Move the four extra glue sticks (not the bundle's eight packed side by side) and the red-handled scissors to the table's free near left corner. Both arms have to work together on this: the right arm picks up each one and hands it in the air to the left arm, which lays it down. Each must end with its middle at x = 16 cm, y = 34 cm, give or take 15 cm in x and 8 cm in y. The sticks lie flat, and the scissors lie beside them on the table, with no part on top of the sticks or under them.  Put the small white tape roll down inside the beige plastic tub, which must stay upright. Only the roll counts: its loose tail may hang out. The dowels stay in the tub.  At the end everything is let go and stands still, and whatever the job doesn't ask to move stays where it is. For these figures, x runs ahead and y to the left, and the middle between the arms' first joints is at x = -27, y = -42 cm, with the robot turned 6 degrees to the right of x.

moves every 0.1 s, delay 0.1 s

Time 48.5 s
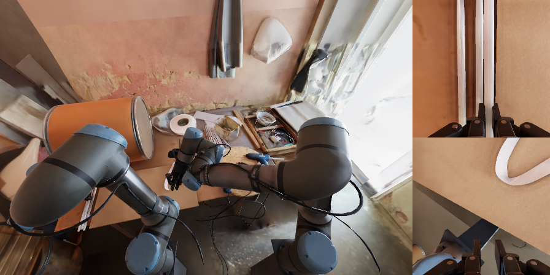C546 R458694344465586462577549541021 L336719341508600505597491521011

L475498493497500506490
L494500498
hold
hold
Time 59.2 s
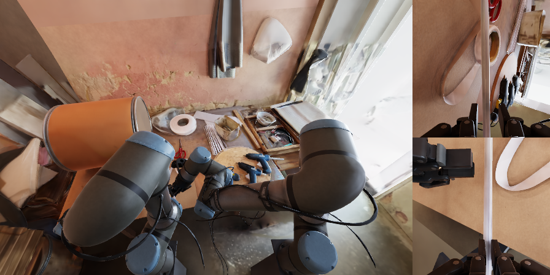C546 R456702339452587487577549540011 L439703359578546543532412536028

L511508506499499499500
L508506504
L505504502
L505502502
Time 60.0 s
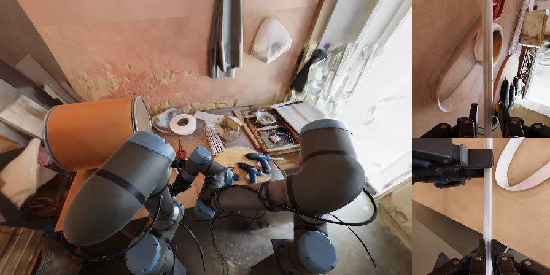C546 R456702339452587487577549540011 L444706362578546543531413537028

L499500501500500500473
L500500501500500500490
L500500500500500500490
L500500500500500500490
R500499500500500500515
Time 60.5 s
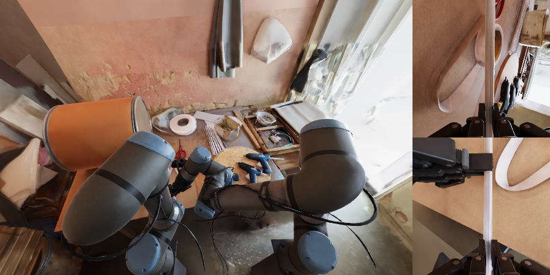C546 R456702339452587487577549540011 L444706362578546543531413537011

R500499500500500500515
R500499500500500500515
R500498500500500500507
R501495500
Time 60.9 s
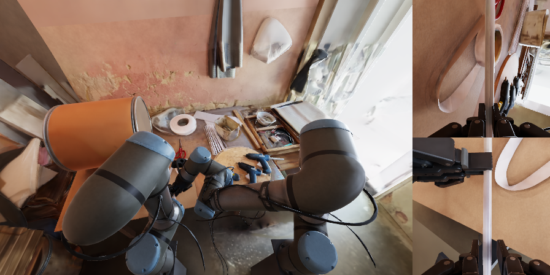C546 R456702339452587487577549540025 L444706362578546543531413537011

R503492501
R503491501
R504492502
R505490502 L496497498
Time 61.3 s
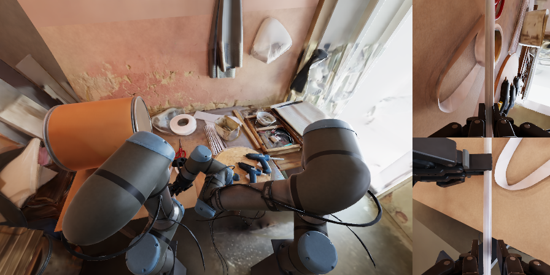C546 R458699339452587487577549540025 L444706362578546543531413537011

R507487502 L492493496
R505490501 L493494497
R505490502 L493494497
R506489502 L492493496
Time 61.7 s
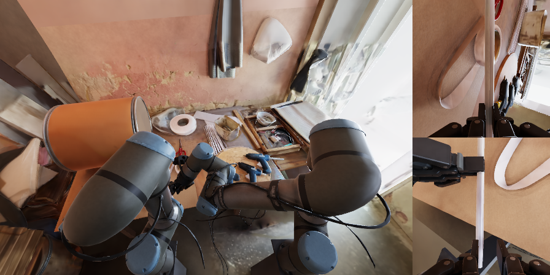C546 R459696339452587487577549540025 L442705361578546543531413538011

R505490502 L493494497
R502494501 L497497499
hold
hold
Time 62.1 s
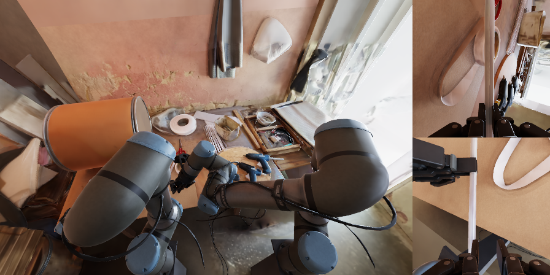C546 R461694340452587487577549540025 L440703360578546543531413537011

L494502499500501502490
L476508498500504508490
L449518494500508517490
L419526491500512525490
L393531487499515531490
L369532484497516536490
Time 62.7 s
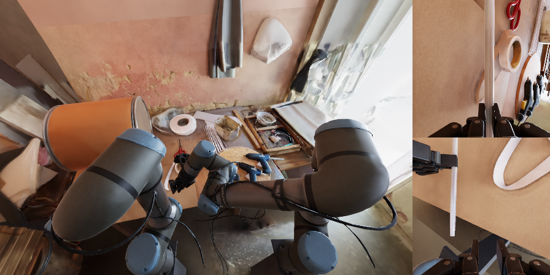C546 R461693340452587487577549540025 L414711356567567533558425532011

L353530479494515539490
L344523475491514540490
L399512483494508525490
L402506482493507523490
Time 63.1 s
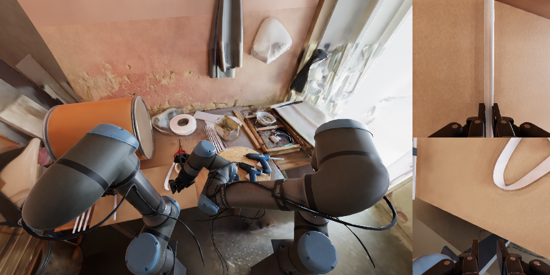C546 R461693340452587487577549540025 L368719349537591518588459525010

L399502479492505524490
L372498472489506530490
L403495476491504523490
L439495484494502514490
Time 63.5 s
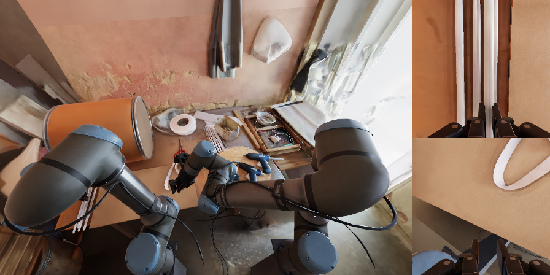C546 R461693340452587487577549540025 L330719341508599505597491521010

L474498493497501506490
L494500498
hold
hold
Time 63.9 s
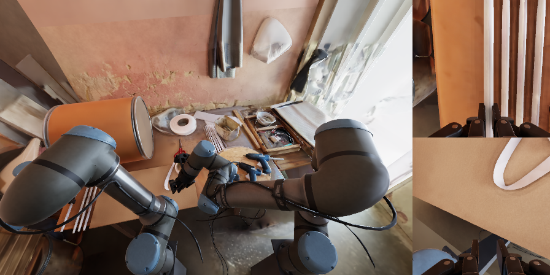C546 R461693340452587487577549540025 L320718338500600501598500520010

hold
R497502507501501499500
R490507528504503497500
R480516558509507494500
R475525587513511491500
R474531608515514488500
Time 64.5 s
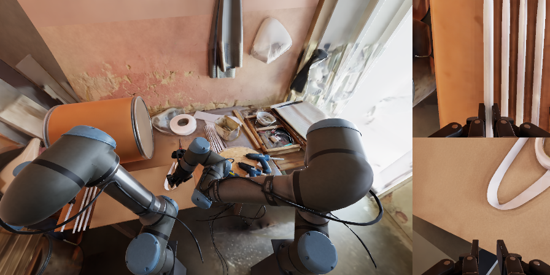C546 R456696353455589495581543539025 L320718338500600501598500520010

R480536622517516486500
R488540628517516485500
R499542626517515484500
R508540616516514485500
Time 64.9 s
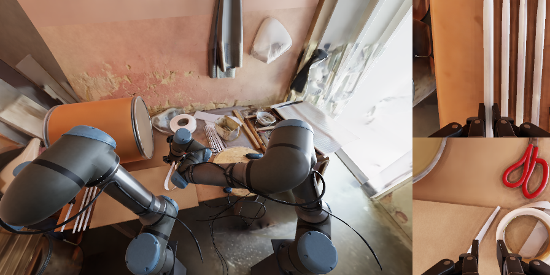C546 R448710402475594525594518527025 L320718338500600501598500520010

R513536599514512486500
R515529576510509489500
R511519548506505492500
R506510521503502496500
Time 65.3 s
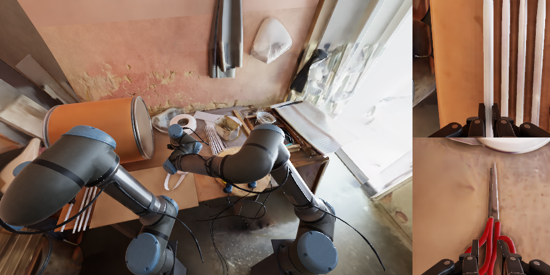C546 R452719430491591540598502518025 L320718338500600501598500520010

R502505504
R501503500
R501503499
R500502500
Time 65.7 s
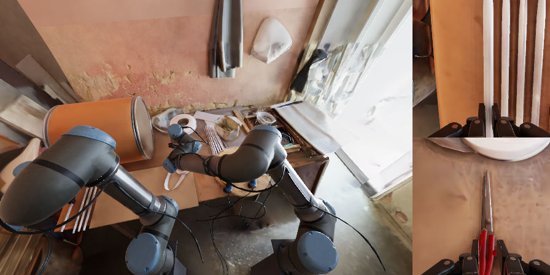C546 R453721434493591542599500517025 L320718338500600501598500520011

R500502500
hold
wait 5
R499502505 L500506502
R498503510 L501511503
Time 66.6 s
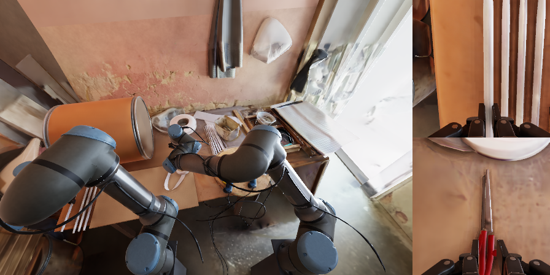C546 R452721434494591542599499517025 L320718338500600501598500520011

R498505515 L502515504
R499505515 L503514503
R499505515 L502514503
R499505514 L502513503
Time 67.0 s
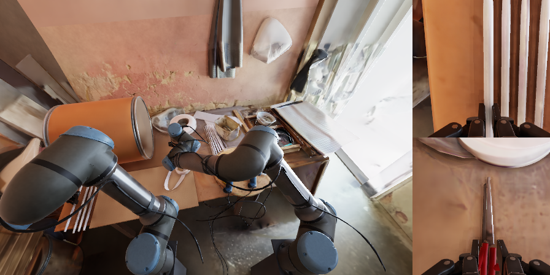C546 R451723439494591542599499516025 L320724339500600501598500519011

R499505515 L501510502
R499505515 L500507501
R499507513 L500504500
R499511511
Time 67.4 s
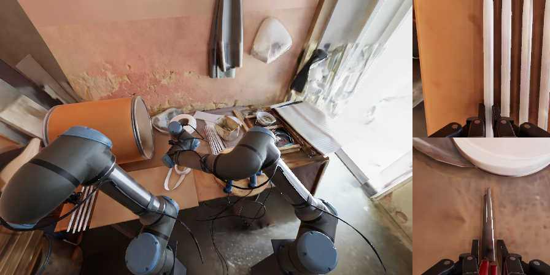C546 R451724444494591542599499516025 L321727340500600501598500519011

R500511506 L498500499500500500514
R500509503 L496500499500500500507
R501506500 L497500499500500500507
R501506500 L498500499
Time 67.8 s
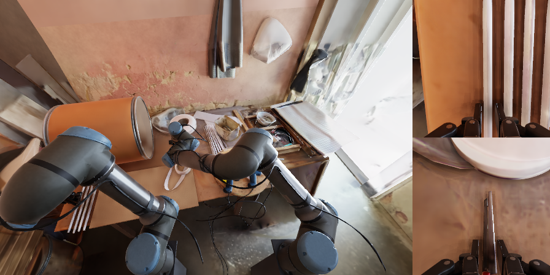C546 R450728446494591542599499516025 L320727340500600501598500519019

R501504500
R501503500
R501502500 L500494499
R501502500 L500489499
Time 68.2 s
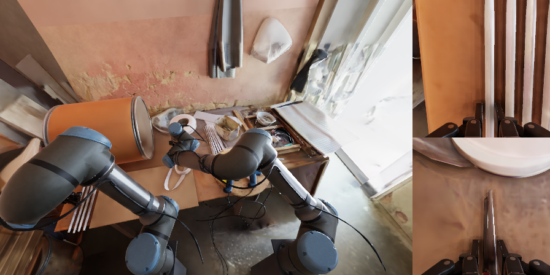C546 R450729446494591542599499516025 L320727339500600501598500519017

R501502500 L499484500
R501502500 L498483500
R501502500499500500475 L499486500500499501517
R501501501499501500475 L500489499500499501517
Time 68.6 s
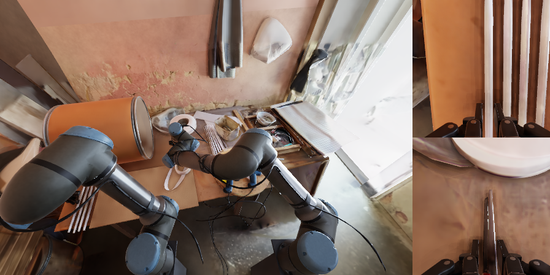C546 R450729446493591542599500517025 L320723339500600501598500519017

R501501500499501500476 L499492499500500500516
R501502500500500500485 L500493499
R501502499500500500485 L499492499
R501502499500500500485 L500492499
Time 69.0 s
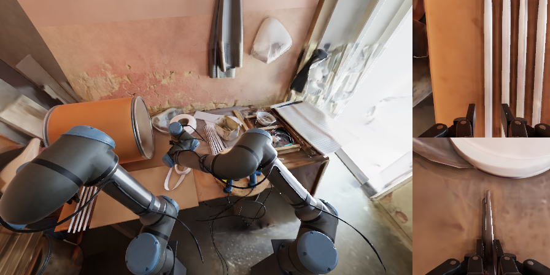C546 R450729446493591542599500516015 L320720339501600501598499519034

R500500500 L500500500
L500500500
hold
hold
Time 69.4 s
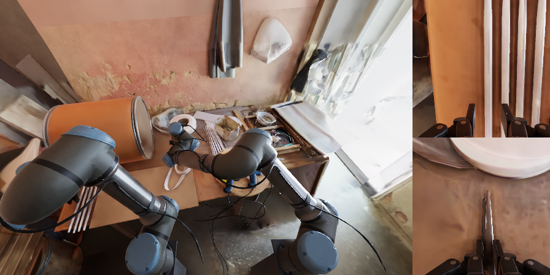C546 R450729446493591542599500516015 L320720339500600501598499519034

hold
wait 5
R500496500 L500495499
R500492500 L500491499
R500487498 L500488498
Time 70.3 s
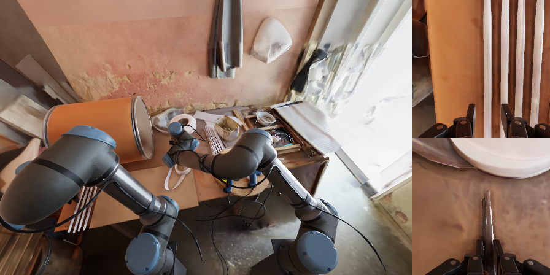C546 R450729446494591541599500516015 L320719339500600501598500519034

R500481496 L500488498
R500478495 L500488498
R500480495 L499488499
R500484496 L499493499
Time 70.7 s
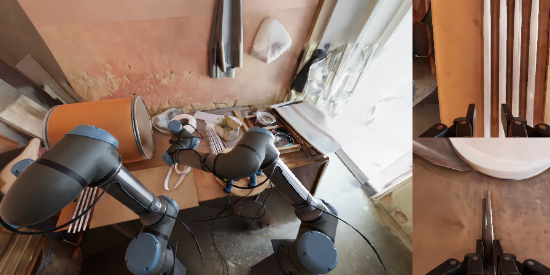C546 R451724445494591541599500516015 L320714338500600501598500520034

R500487497 L500497499
R500490498 L500500500
R500490499
R500491499
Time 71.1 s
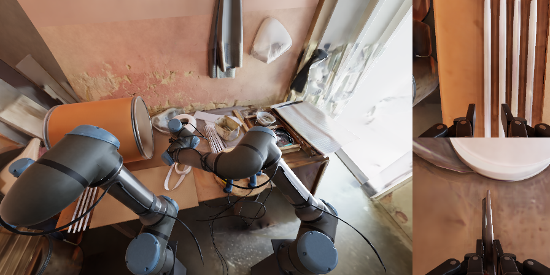C546 R451721444494591541599500516015 L320713338500600501598500520034

R500491499
R499492499
R499492499
R499492499
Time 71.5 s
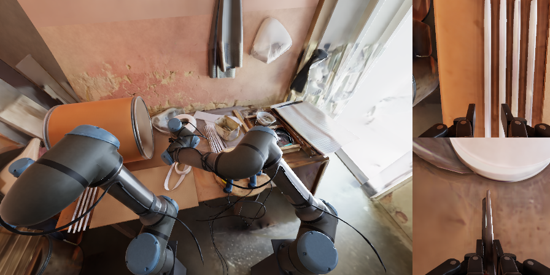C546 R451720443494591541599500516015 L320713338500600501598500520034

R500492499
R500492499
R500493499
R499492499
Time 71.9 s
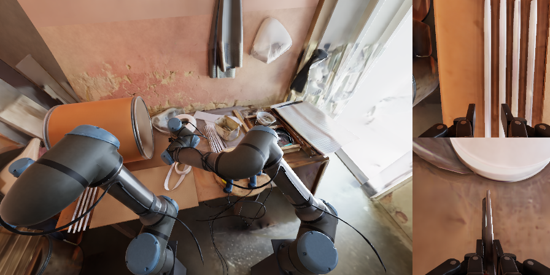C546 R451719443494591541599500516015 L320713338500600501598500519034

R499493499
R499492499
R500493500
R500492500
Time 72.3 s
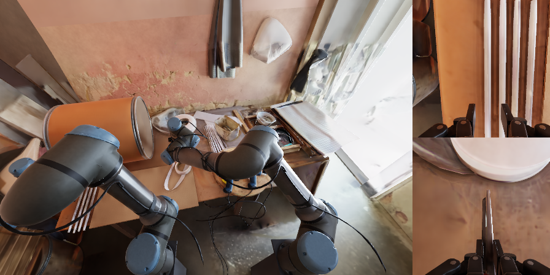C546 R451718443494591541599500516015 L320713338500600501598500519034

R500493499
R500493499
R500494500
R499494500
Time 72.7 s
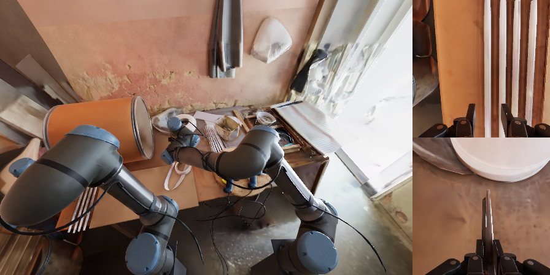C546 R451717442494591541599500516015 L320713338500600501598500519034

R499495500
R499496501
R499498501
R500498500
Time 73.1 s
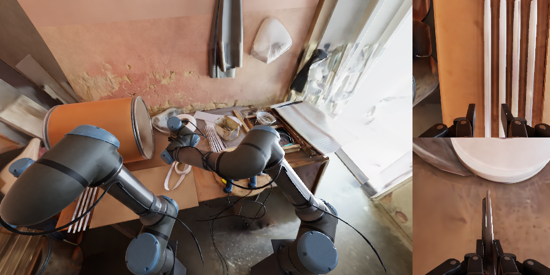C546 R451716442494591541599500516015 L320713338500600501598500519034

hold
hold
hold
hold
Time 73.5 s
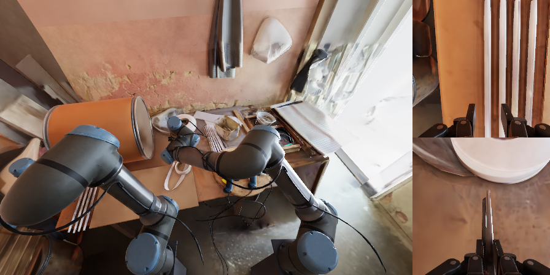C546 R451715442494591541599500516015 L320713338500600501598500519034

R499500499500498499490
R496501493499495499490
R493501485497490498490
R489501475494486497490
R487501467492481496490
R485501459490477495490
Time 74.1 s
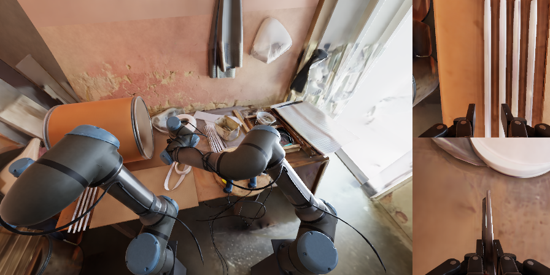C546 R449716437491593536596498529015 L320713338500600501598500519034

R484499453490473496490
R483498447489470496490
R483496441488467497490
R484494436487466498490
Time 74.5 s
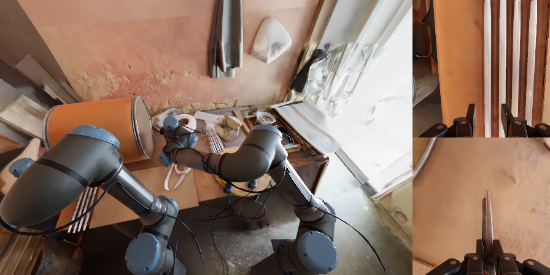C546 R443716419487597520580499560015 L320713338500600501598500519034

R486491433487465500490
R487489431487464502490
R489486430486463503490
R491484429486464505490
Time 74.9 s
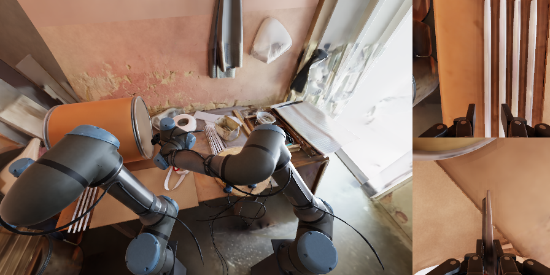C546 R438712395483599497547511588015 L320713338500600501598500519034

R493482431487466506490
R494480433488468508490
R495479437488470508490
R497478441488472509490
